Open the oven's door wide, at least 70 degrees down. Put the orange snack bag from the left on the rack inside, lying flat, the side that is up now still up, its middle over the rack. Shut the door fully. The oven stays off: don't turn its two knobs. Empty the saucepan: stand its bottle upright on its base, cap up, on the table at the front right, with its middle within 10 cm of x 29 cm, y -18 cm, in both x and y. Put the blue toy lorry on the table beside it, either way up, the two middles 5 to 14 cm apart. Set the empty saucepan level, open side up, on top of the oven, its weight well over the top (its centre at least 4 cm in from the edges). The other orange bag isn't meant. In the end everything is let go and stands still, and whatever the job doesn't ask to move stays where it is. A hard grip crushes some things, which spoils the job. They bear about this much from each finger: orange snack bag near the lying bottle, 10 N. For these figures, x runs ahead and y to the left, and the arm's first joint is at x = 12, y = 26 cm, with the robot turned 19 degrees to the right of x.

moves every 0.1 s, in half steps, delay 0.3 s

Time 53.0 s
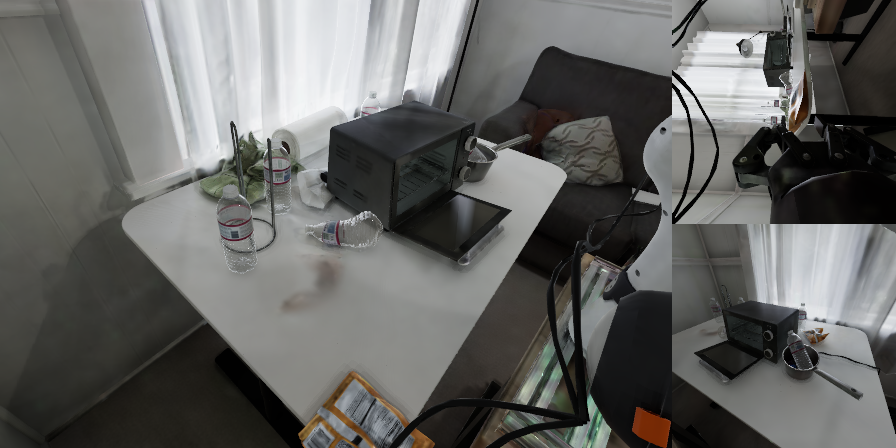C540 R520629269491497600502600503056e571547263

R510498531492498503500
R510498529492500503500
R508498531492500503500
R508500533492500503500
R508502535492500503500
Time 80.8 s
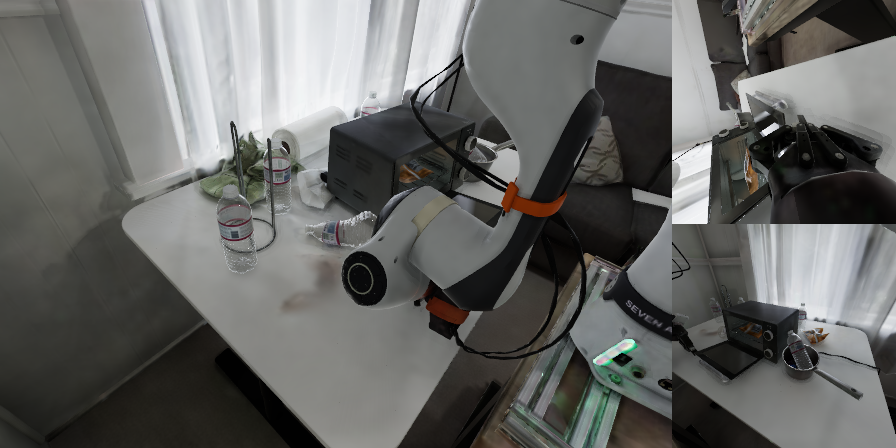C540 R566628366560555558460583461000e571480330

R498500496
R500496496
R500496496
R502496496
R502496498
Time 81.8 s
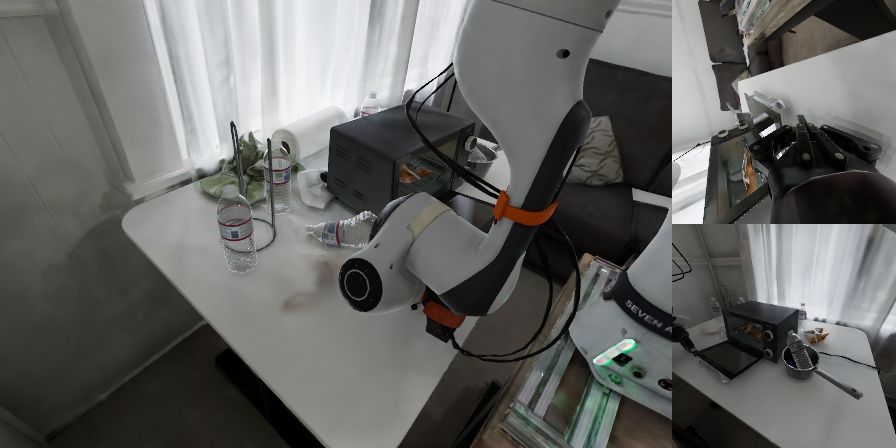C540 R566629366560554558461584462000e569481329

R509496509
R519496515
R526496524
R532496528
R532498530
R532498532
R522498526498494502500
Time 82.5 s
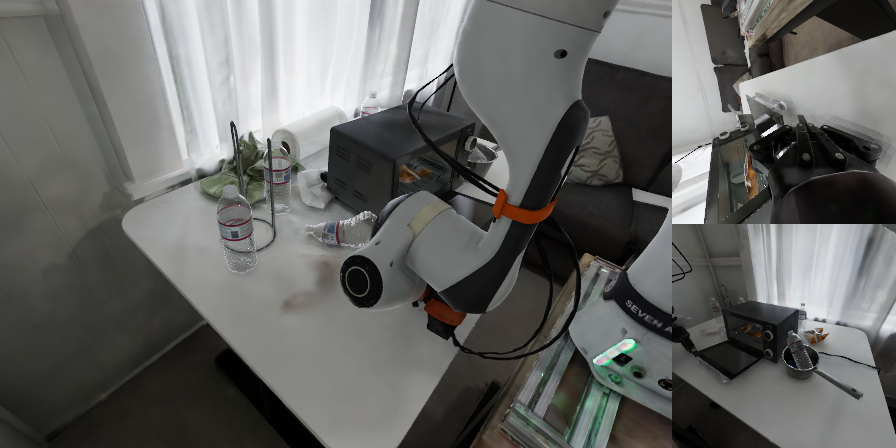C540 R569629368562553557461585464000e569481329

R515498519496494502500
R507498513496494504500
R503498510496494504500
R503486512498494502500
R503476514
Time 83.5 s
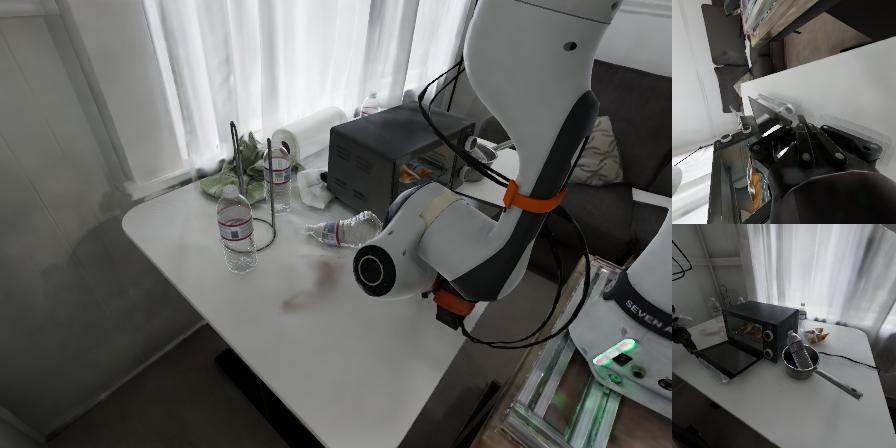C540 R572628371562554558460584464000e572479330

R498418532511498485500
R494418534511498483500
R489418535511498483500
R485420535511500483500
R479422537509500485500
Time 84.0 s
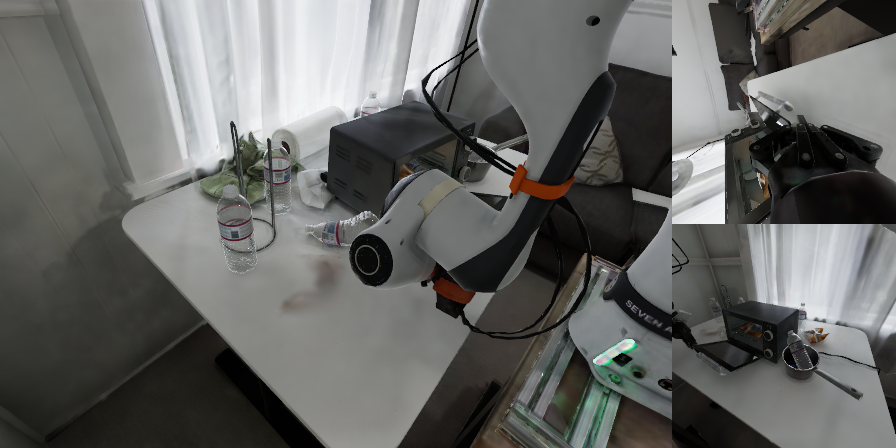C540 R570619374563549561464587467000e575476330

R475426538507500486500
R471428538507500488500
R469430542505500490500
R467432544503500492500
R465436546501500492500
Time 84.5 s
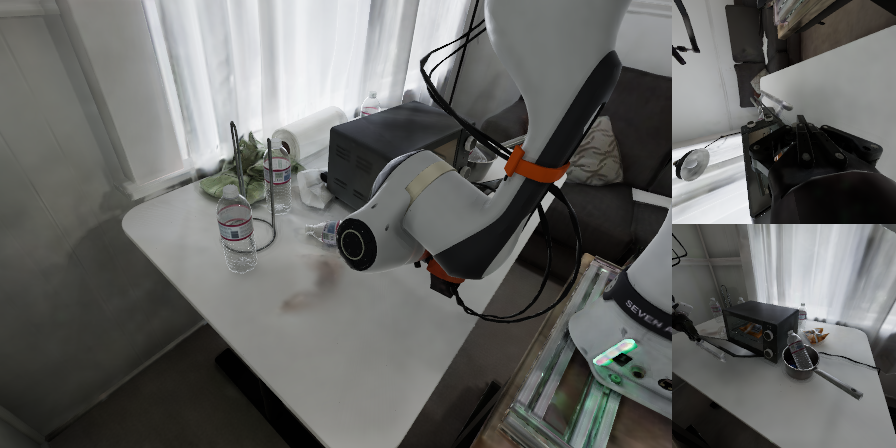C540 R567608380565542563469591472000e578473330

R463440545500498494500
R462446547
R461450547
R460456549500498494500
R458458551502496494500
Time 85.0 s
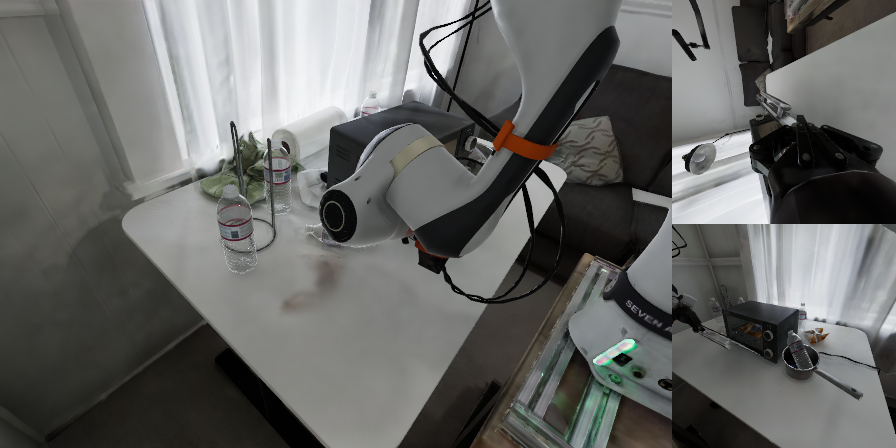C540 R562600385566541563470591473000e581472330

R458464551502496494500
R460468549502496494500
R461472547500496494500
R461476545500496494500
R461480545502496494500
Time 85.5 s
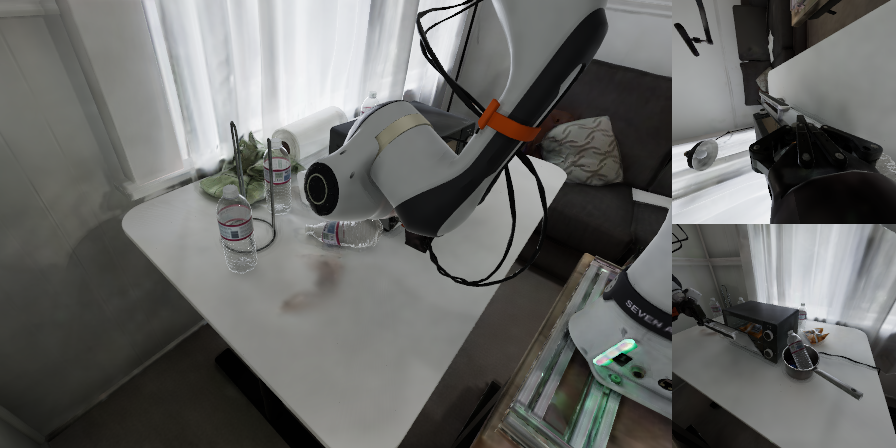C540 R557595390567541562469591473000e581471331

R461484545502496494500
R461488543503496492500
R461492543503496492500
R463496541503496492500
R465498538503496492500
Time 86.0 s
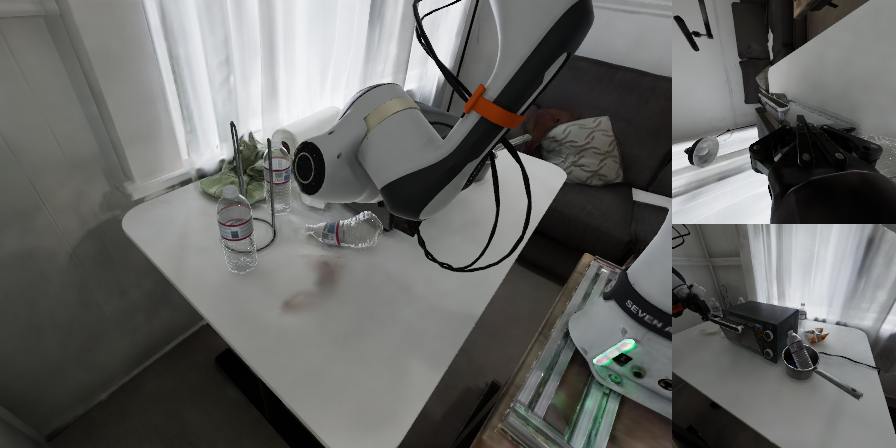C540 R552592395566542562469591472000e581472332

R467498534501498492500
R470500532501498492500
R470500532501498492500
R472500530503496492500
R474500528503496492500
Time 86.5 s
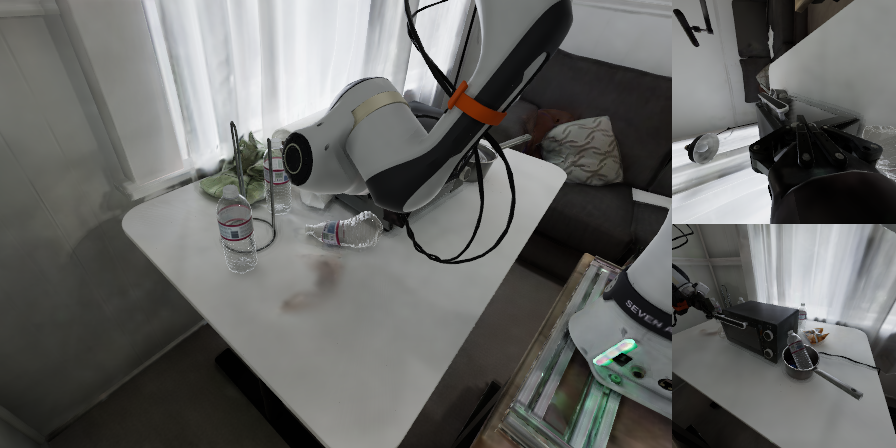C540 R548591399566542562469591472000e579473333

R478502523503496492500
R482502521501496492500
R485502517501496492500
R487502517500496494500
R487502517500498494500
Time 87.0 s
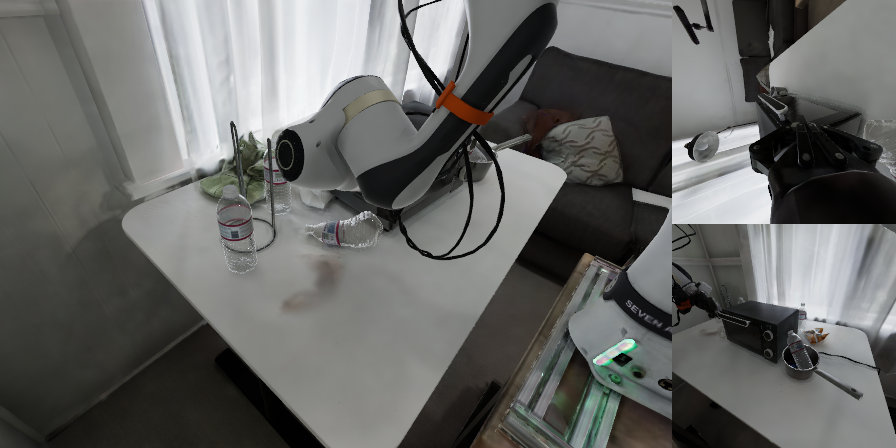C540 R546591401566541563469591473000e578474334

R487502517500498494500
R489502515502498494500
R491502509
R496502504
R496502500
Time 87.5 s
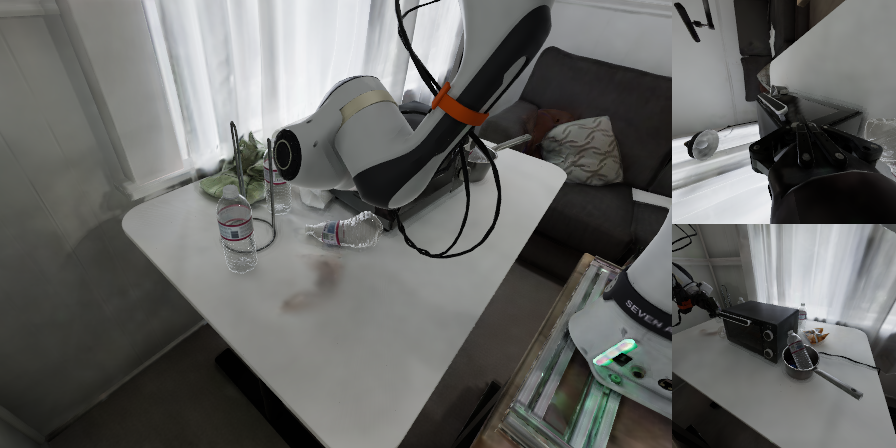C540 R545591403566540563471592472000e577475334

R494500500
R496500500
R496500500
R496500500
R496500500
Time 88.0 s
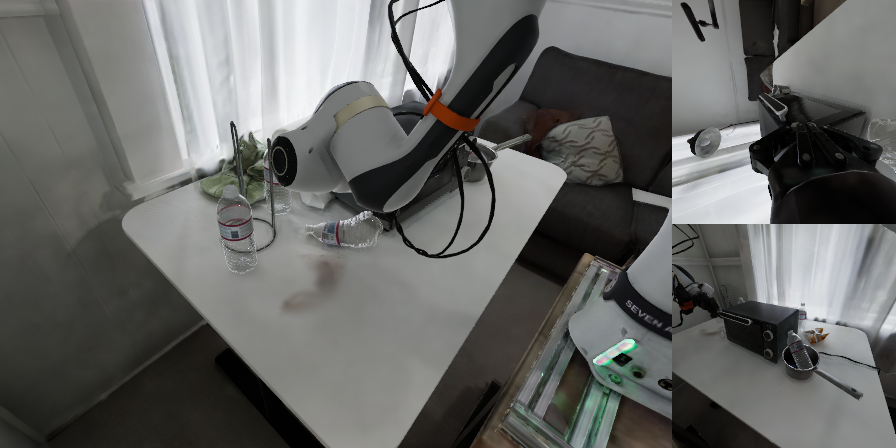C540 R545591403567538563473593473000e575476334

R496500500
R496500502
R496500502
R501472488
R506446476
R511414463498498502500
R521388453
R534388470486490503514
R545400489474482504513
R551430514464476505523
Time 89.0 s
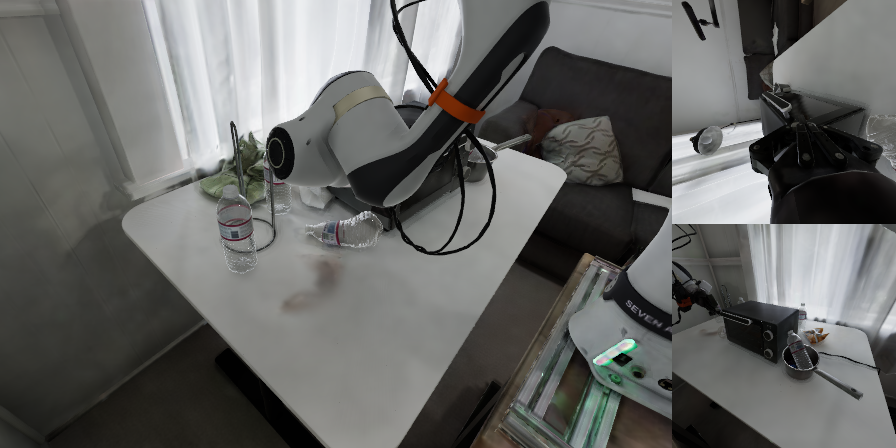C540 R542584401565539565471592473000e581473334

R552456534457472509513
R551478546453470511524
R551490550451470511516
R547496547451468511531
R541496543453468511525
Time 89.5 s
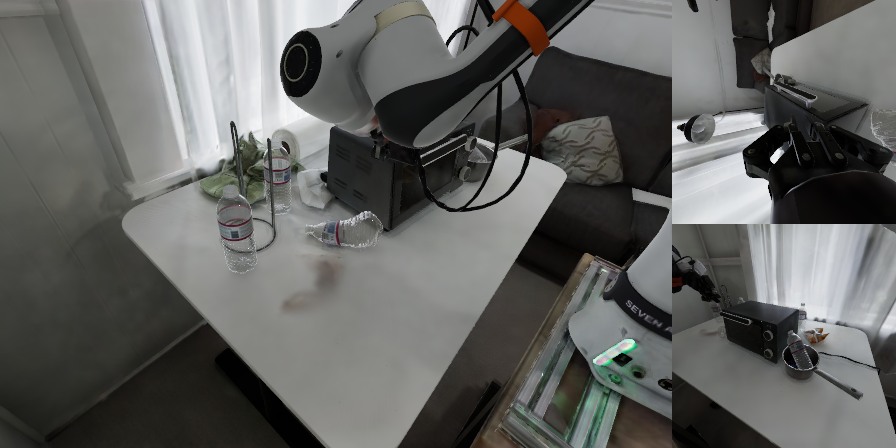C540 R541569405555552566472585456024e596464332

R541500543453468511528
R541502541451468511519
R547510541449470510516
R551514542447472512507
R559518544451474513518
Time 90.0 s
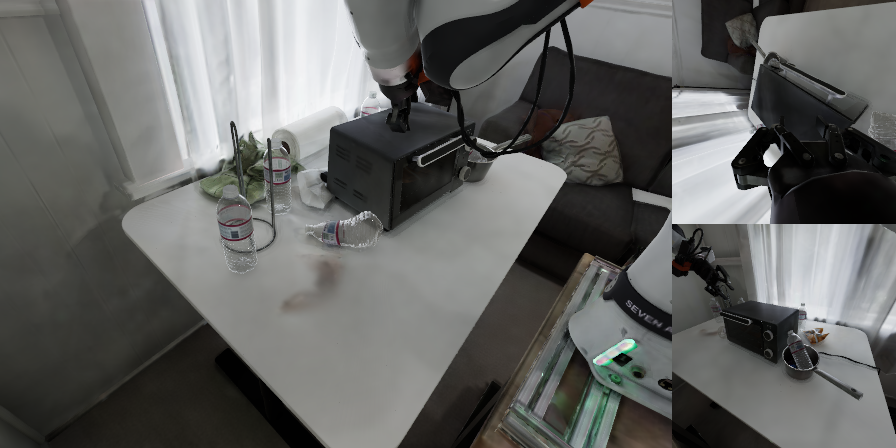C540 R544565421535573559481567428069e613459333

R563522545453476513512
R556524534461480511510
R558528530465484510500
R560530530469486510500
R566534535471488508500
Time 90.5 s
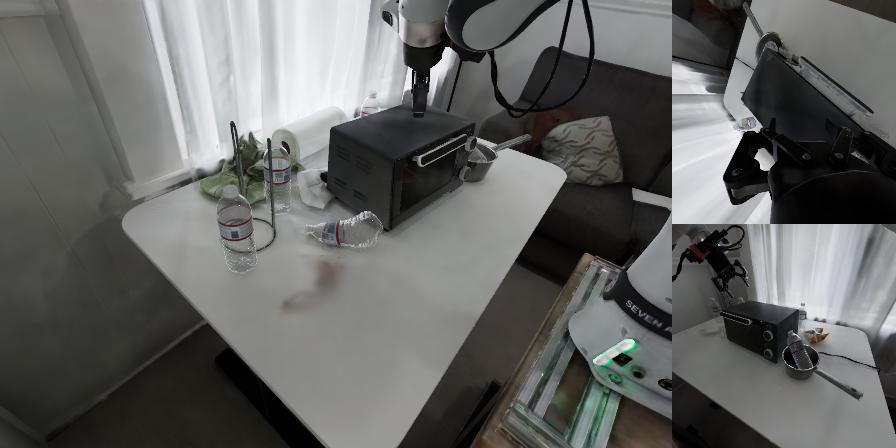C540 R553564435521587544494546411088e621458335

R552530524477492508500
R552534528477494506500
R552536532477494506500
R559540540477494506500
R548536534481496507500
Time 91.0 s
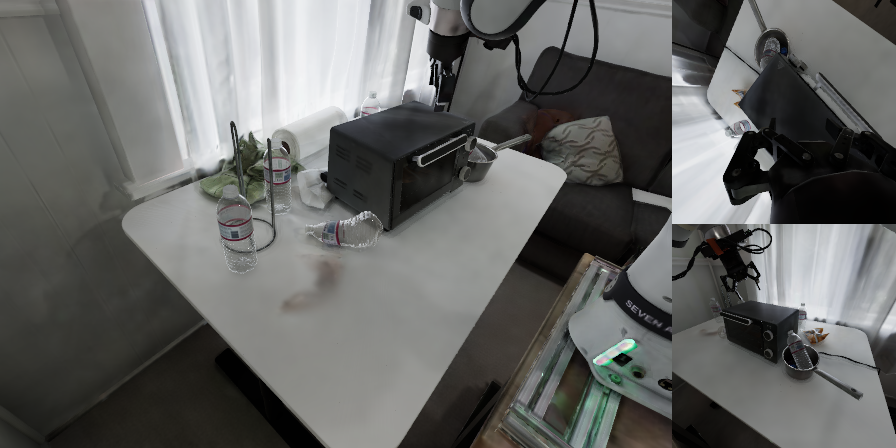C540 R564565444515593535501535406088e623459337

R551538538481496507500
R551538538479494507500
R559538546477494506500
R547534538481496507500
R551534542482496505500
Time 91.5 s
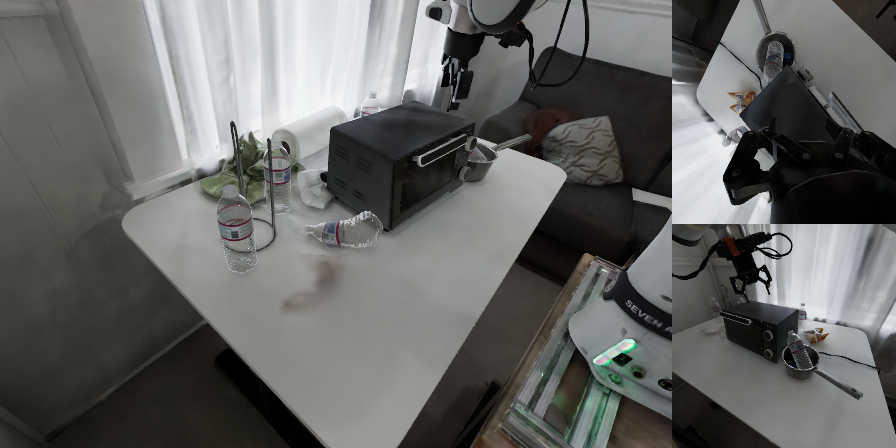C540 R575568453511596527507526404088e621459340

R551536542481494507500
R559538548479494507500
R547534538482496505500
R551532538480496505500
R549532540478496504500
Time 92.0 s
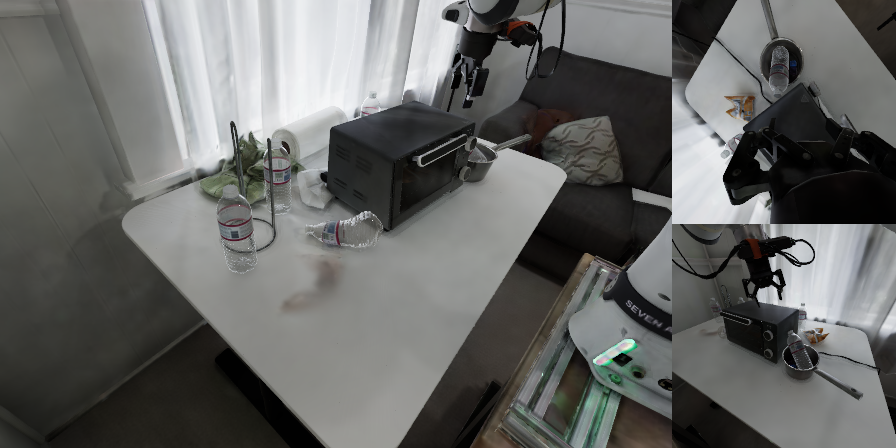C540 R586571463506598520512519403088e616461346

R555532546475494506500
R543530537479496507500
R543534541479496507500
R541538543479494509500
R543538547477494508500
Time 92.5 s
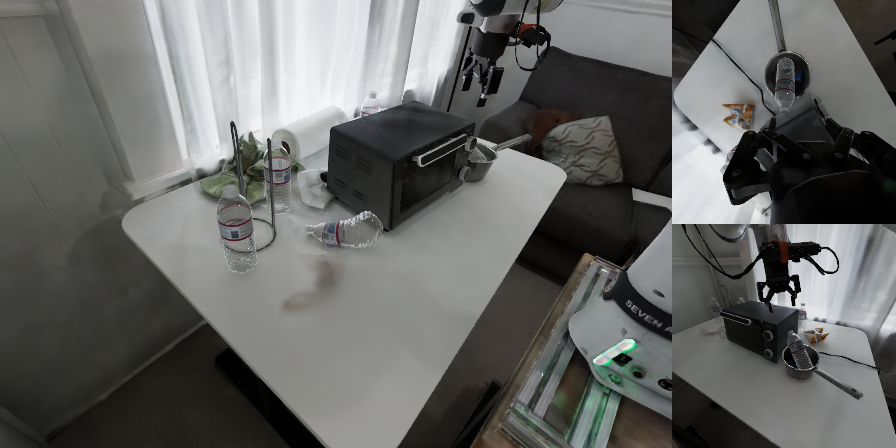C540 R598574473505599512518511402088e611465354

R529554542481496509500
R510562533483498509500
R491568519487498507500
R479558509489500507500
R474548500491502507500
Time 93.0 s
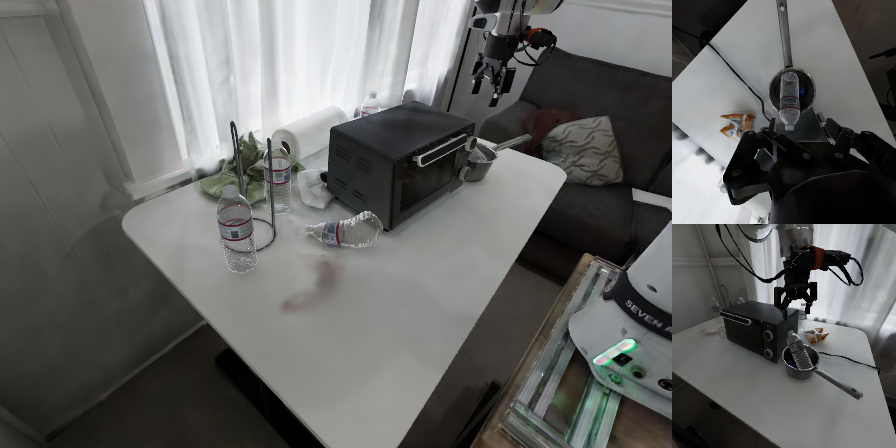C540 R609579481504600505523504403088e607472364

R474538498493504510500
R476532496493504510500
R478530494495504510500
R480530495495504510500
R480530495495506510500
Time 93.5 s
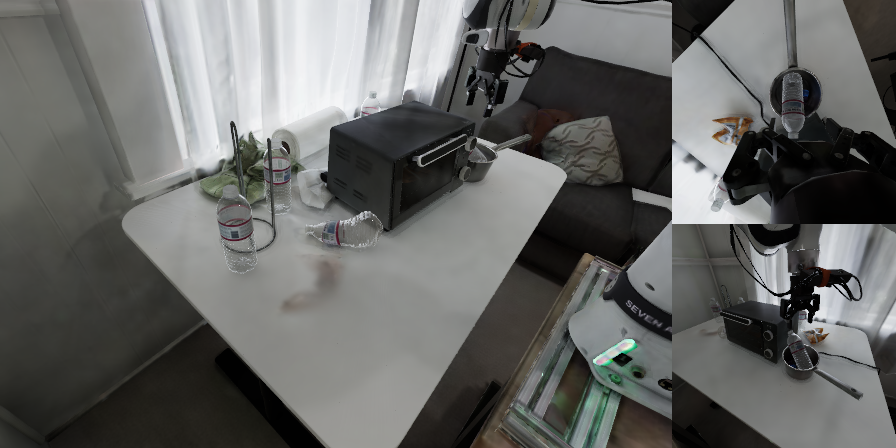C540 R608587483504600502525501403088e604477370

R480530497497506510500
R480528497497506510500
R482522497497506508500
R482518495497504508500
R484514495499504508500
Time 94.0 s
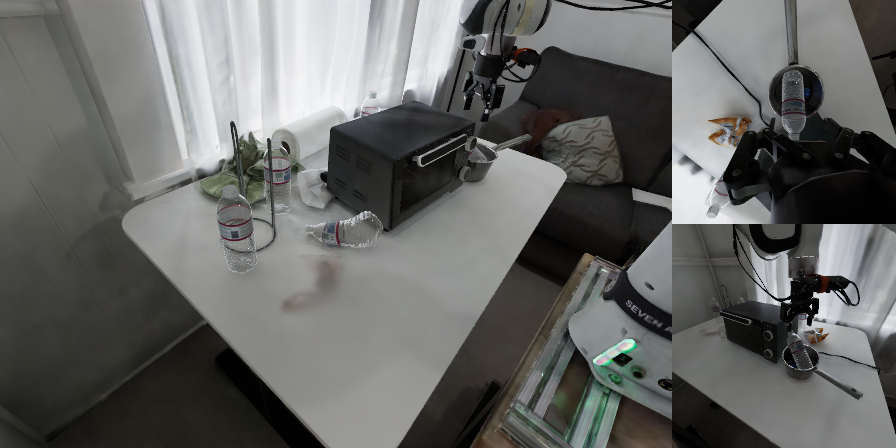C540 R607590483504600501525500403088e603478372

R484512495499506508500
R484512495497506510500
R484512493497506510500
R488510493497504508500
R492508493
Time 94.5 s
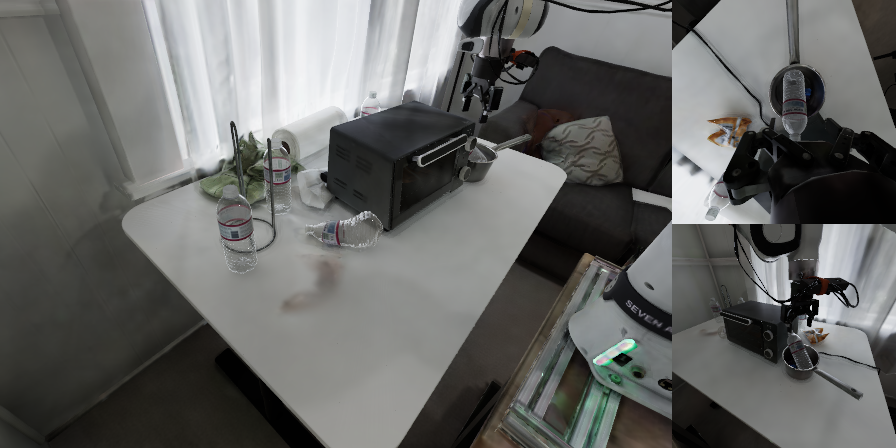C540 R606591484504600501524500403088e603479372

R496504494
R498500494
R500498494
R500498494
R500498494
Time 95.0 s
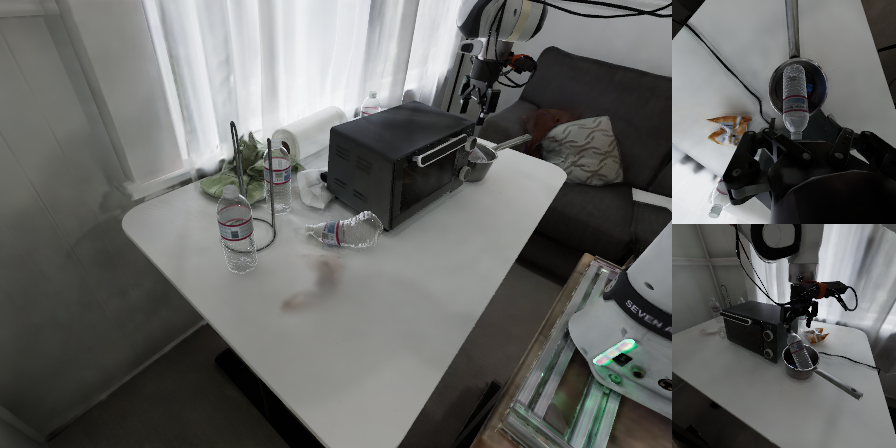C540 R605592483500600500522500403088e602479373

R500498494
R500498496
R500498496
R500498496
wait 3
R498520498
R498544498
R498566500
R500578506
R503572512
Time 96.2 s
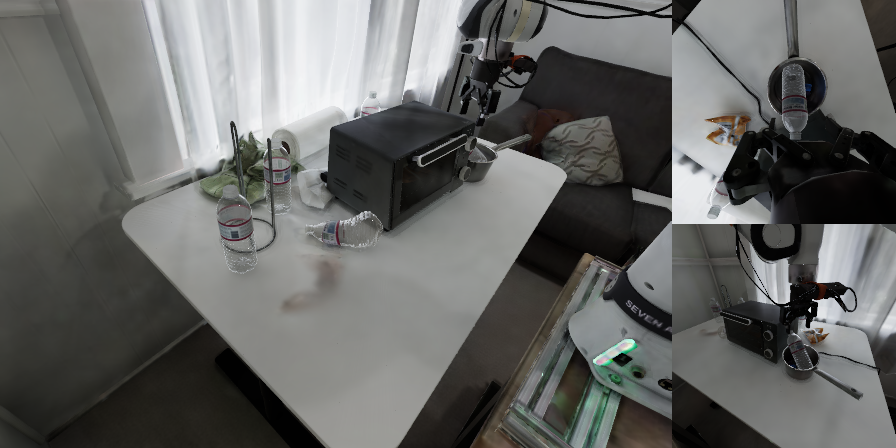C540 R604594482500600499523499403088e602480374

R503566516504498496500
R503556518504498496500
R501548518
R503538518
R503534518
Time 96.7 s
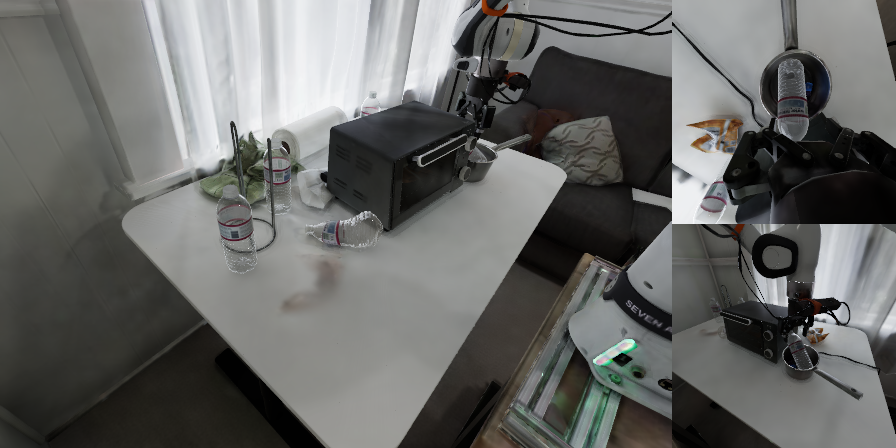C540 R604604481500600497523498403088e601482376

R503530518
R503530518
R503532518
R503532518
R503530518
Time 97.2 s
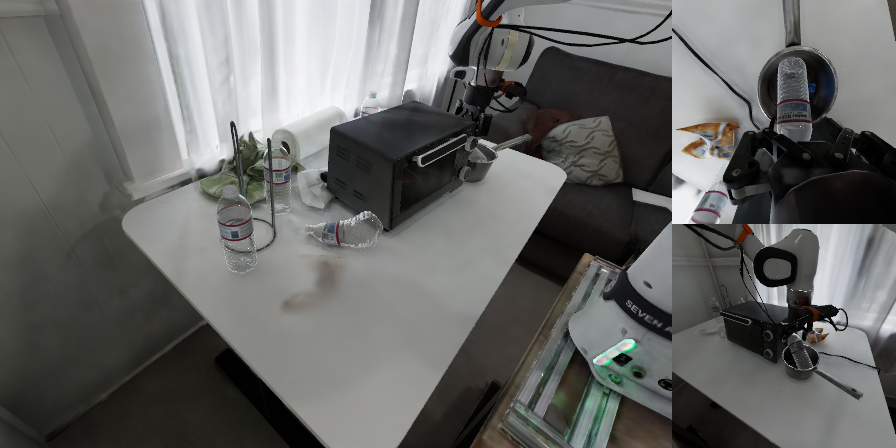C540 R604609481500600497524497403088e600485378

R503524518
R503518518
R501514518
R501512518
R501512516
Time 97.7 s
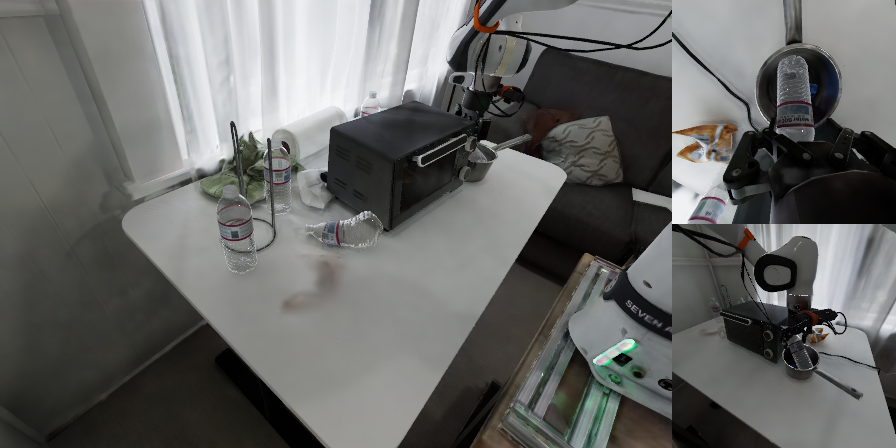C540 R604612480500600497523497403088e600486379

R501508512
R501504510
R499500508
R500498506
hold
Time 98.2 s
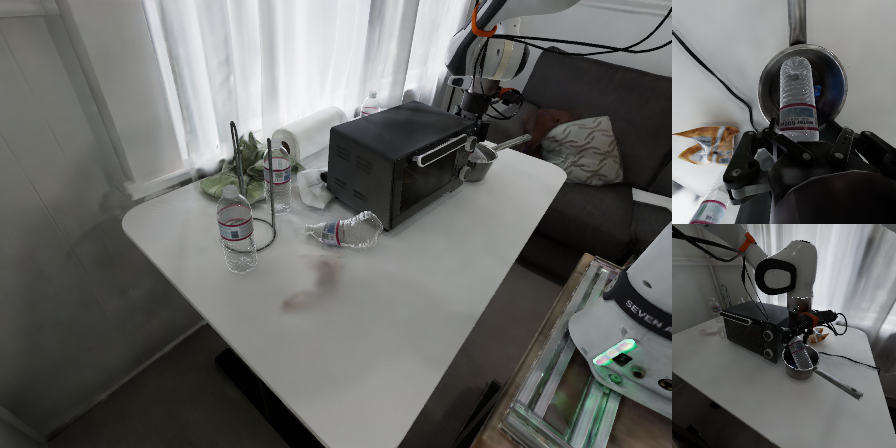C540 R604614482501600499523499403088e600487380

hold
hold
R498500496
R498500496
R498500496
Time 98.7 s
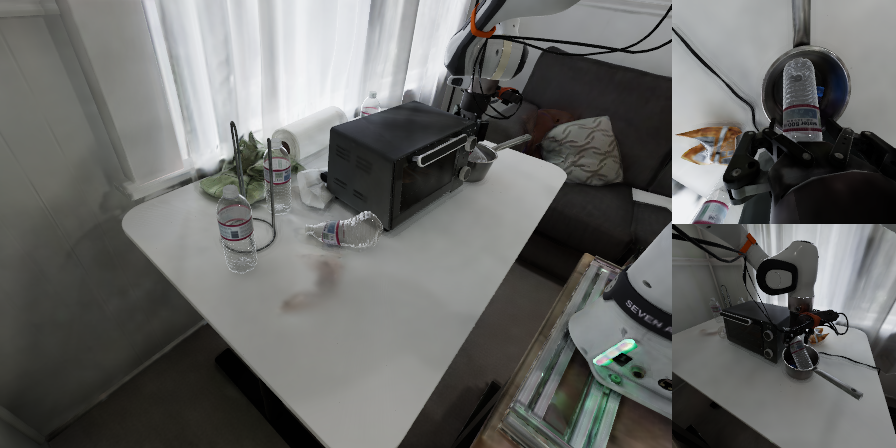C540 R604613483501600500524500403088e599488380

R500500496
R500500496
R500500496
R500500496500500500460
R500500496500500500460
R500500496500500500460
R500500496500500500460
R500500496500500500460
R500500496500500500460
R500500496500500500460
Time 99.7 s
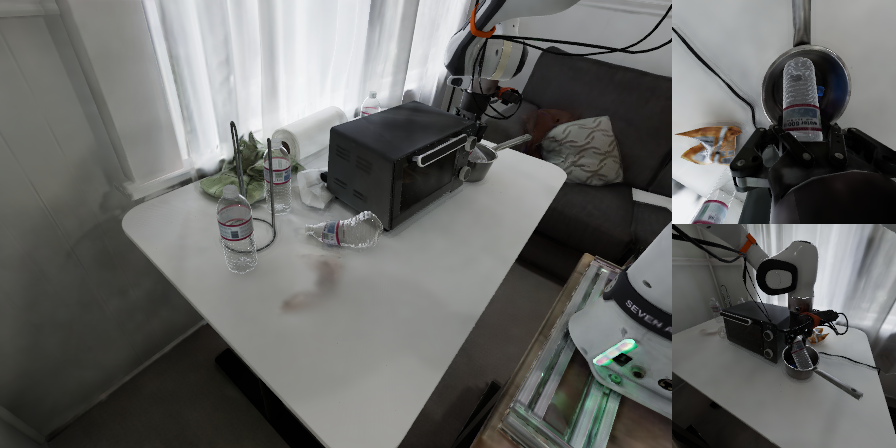C540 R604613483501600500524500403056e599488380

R500500496500500500460
R500500496500500500460
hold
hold
hold
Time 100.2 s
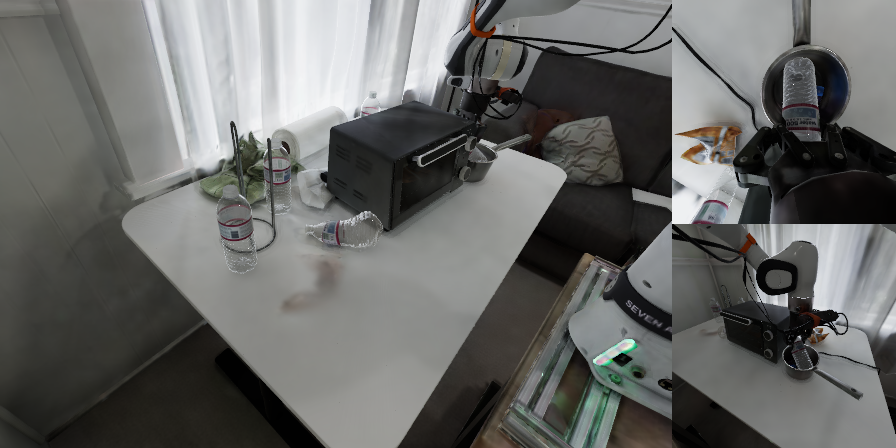C540 R604613483501600500524500403055e600487380

hold
R500474498497500510490
R498450498495500520490
R498426496494502530490
R500404498493504536490
R504394494495510542490
R505390490495514546490
R507396484497520548490
R510402477497522548490
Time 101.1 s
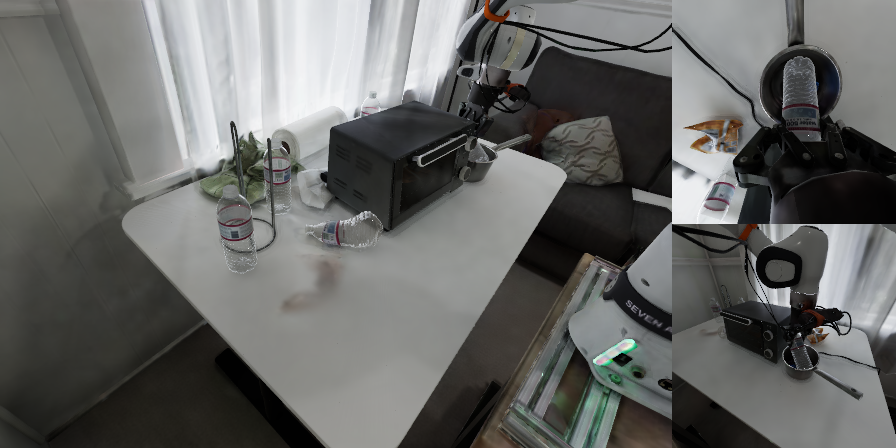C540 R605606482488599497522499402055e605484379

R510408471497524548490
R511412465497526548490
R515420459499530544490
R519428453499534542490
R524442444501538536490
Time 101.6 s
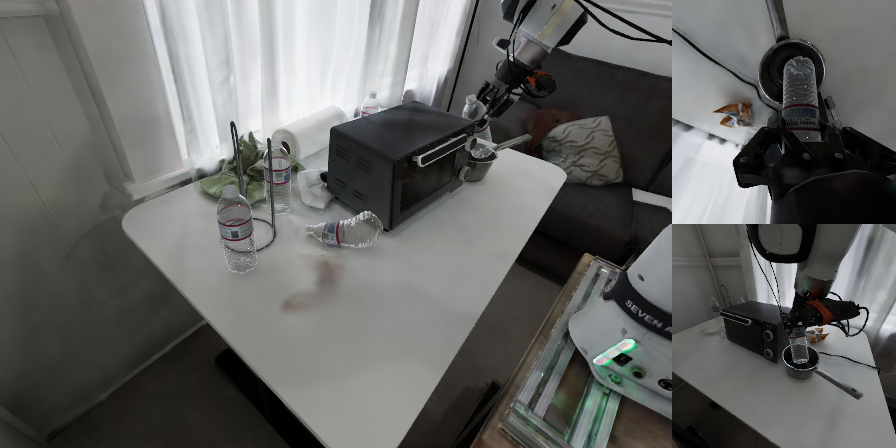C540 R607588479456590499506502400055e617475373

R527454436504542532490
R533470430506546527490
R539480429509550521490
R544488425509550517490
R546492423509552515490
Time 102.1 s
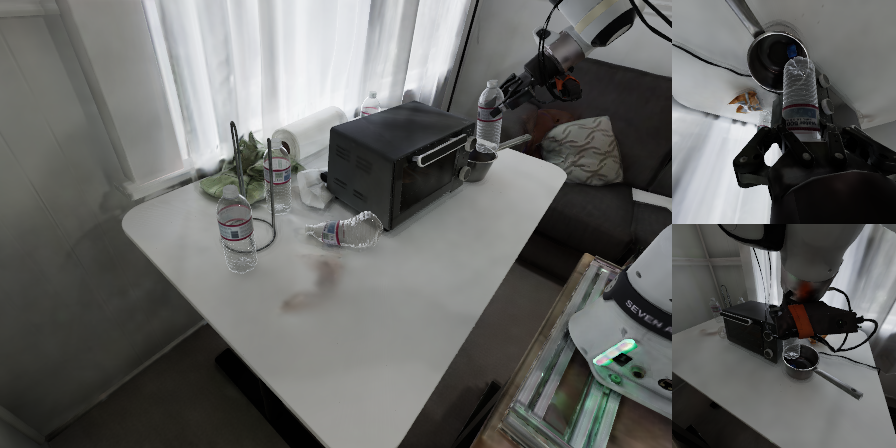C540 R611579472439578511484501401055e624469364

R548492423509552513490
R550490423509552513490
R550488423511552513490
R549488425511552513490
R551490427511552515490
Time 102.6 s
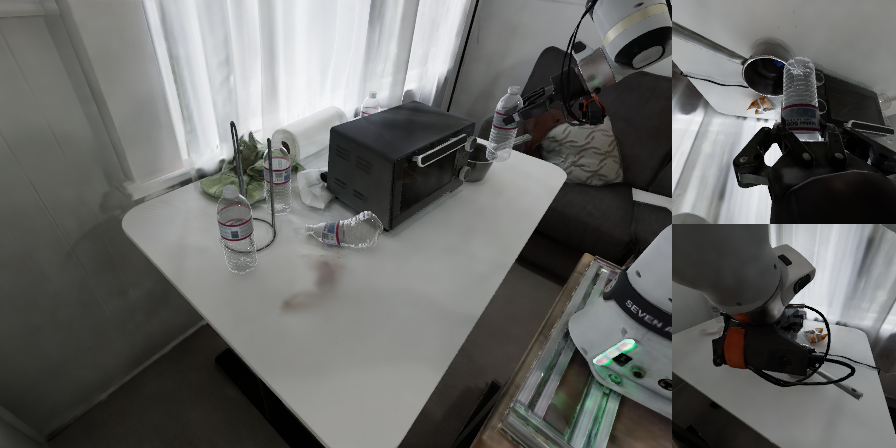C540 R619580460439570537450502413055e629461347

R551492429511552515490
R549510437511548513490
R546530443509544511490
R535552462508530507490
R527568482506516502490
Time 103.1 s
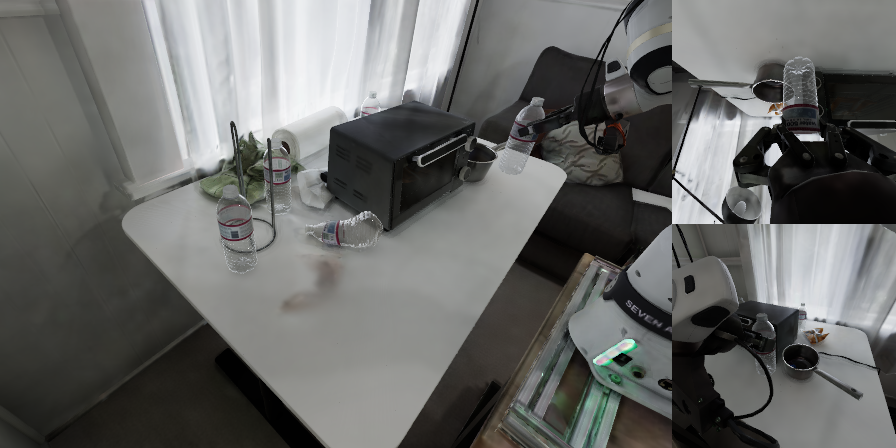C540 R627583447449563559424501434055e632458335

R522556502504508500490
R519556515
R519554521
R518552523
R522544528
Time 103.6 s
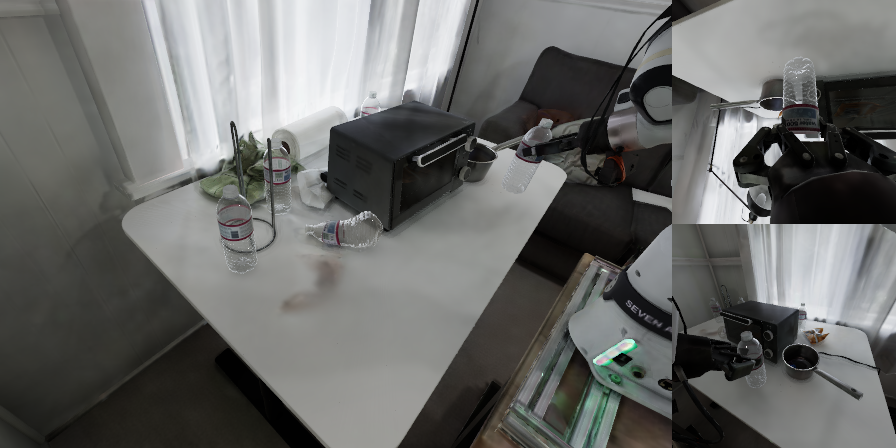C540 R629593439455560567417499445055e633459335

R524538530
R524530530
R524524530
R524518530
R522516528
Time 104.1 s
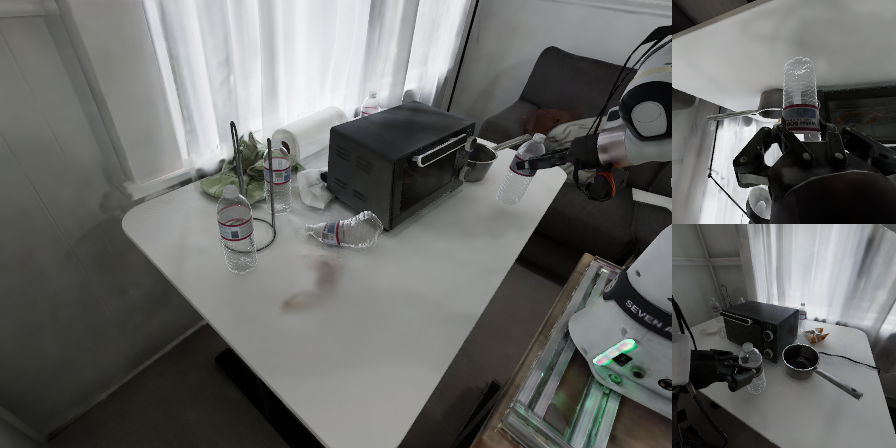C540 R629601438455560566417499445055e631460344

R522516528
R522518528
R522514528
R522510528
R522504528
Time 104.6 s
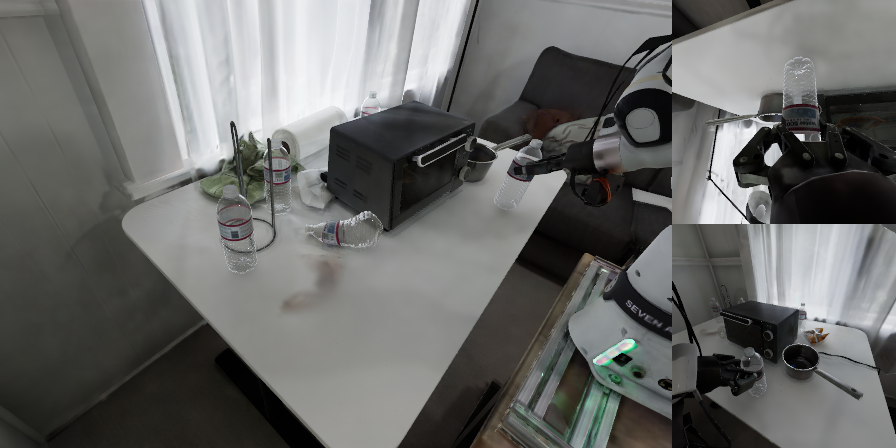C540 R629604439455560566417499445055e630462349

R522500528
R520498526
R520498526
R519500521
R513502515
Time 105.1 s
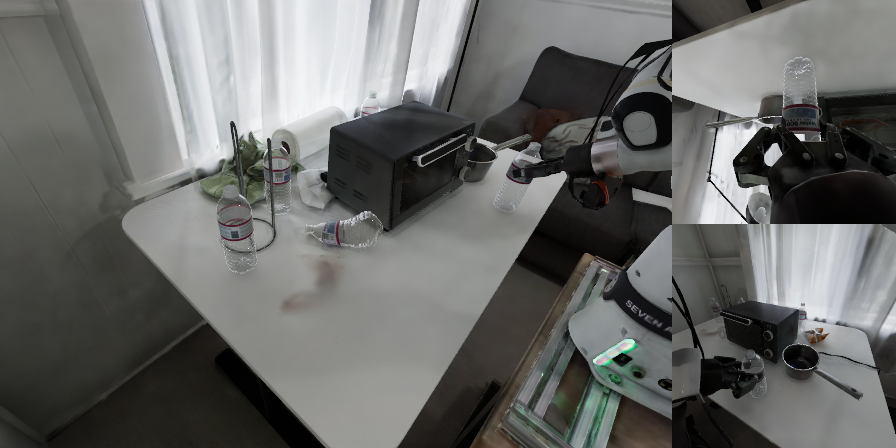C540 R630606439455560566417499445055e629463351

R506504506
hold
hold
R496498498
R496496498
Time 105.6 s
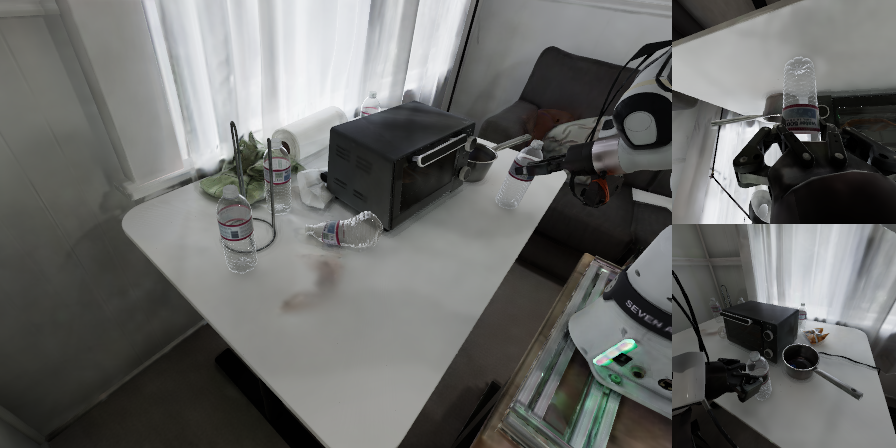C540 R632606442456559567416500445055e629463353

R496496498
R496496498
R496496498
R496496498
R496496498
R496496498
R496496498500500500534
R496496498500500500534
R496496498500500500534
R496498498500500500525
R498498498500500500516
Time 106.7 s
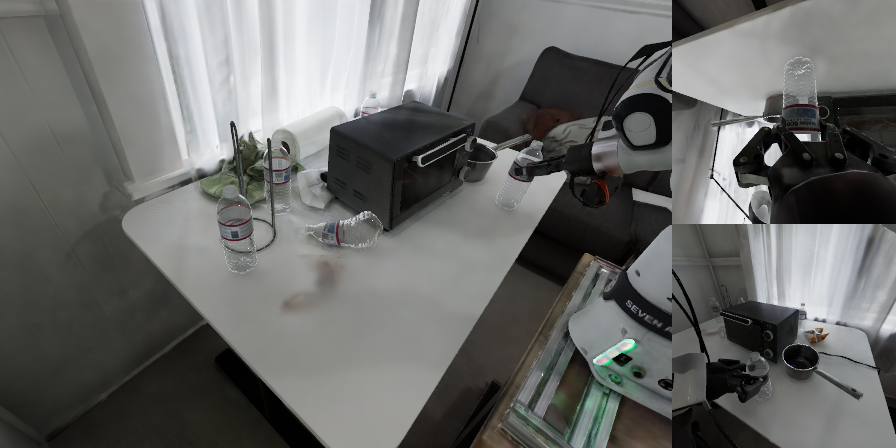C540 R632606442456559567416500445063e629463354

R498500496498500500507
hold
hold
hold
hold
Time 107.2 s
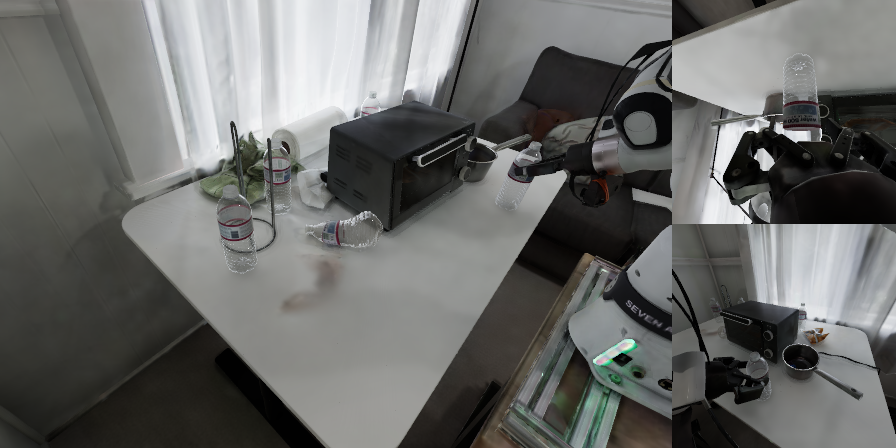C540 R632605442456559568416500445088e629463353

hold
hold
hold
R513482481
R527464460
R543440435
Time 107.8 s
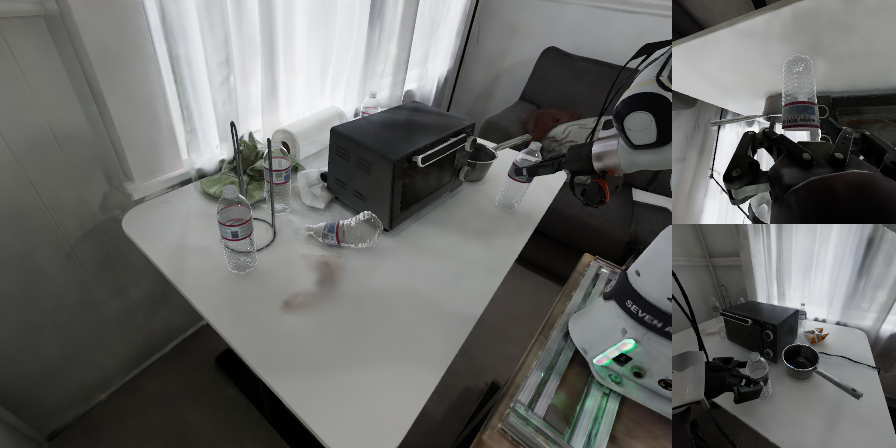C540 R632606442456559567416500445088e630463351

R556418416
R563402408504500504500
R561394404504498504500
R539402433498486498494
R517414463491476491494
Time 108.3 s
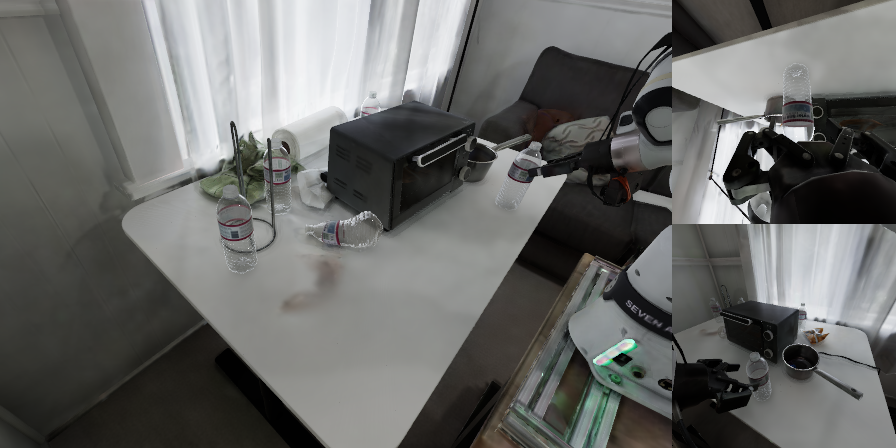C540 R639599432457563565417501444088e633460339

R494438500483468485495
R480462523477462480500
R477482538474460476493
R481496547470460474493
R484504551468460474488
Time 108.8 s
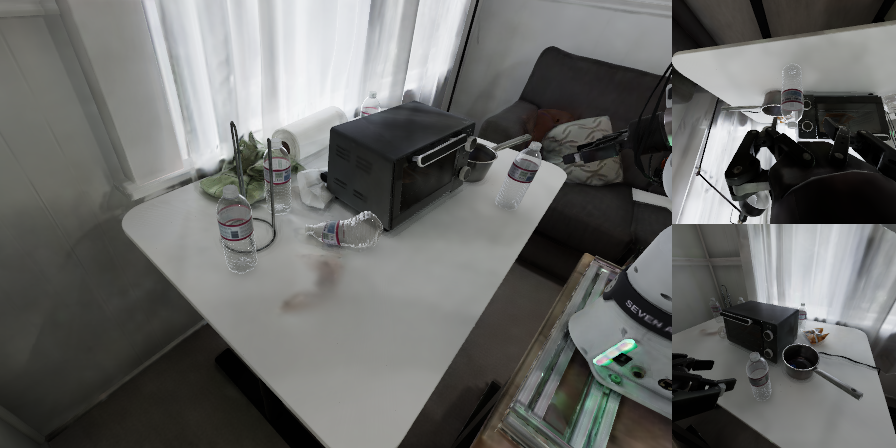C540 R642584426452568555427503432082e637458316

R482510551466460475494
R482514551464458477495
R482516553462458477500
R484516553462458475494
R484518553462458475494
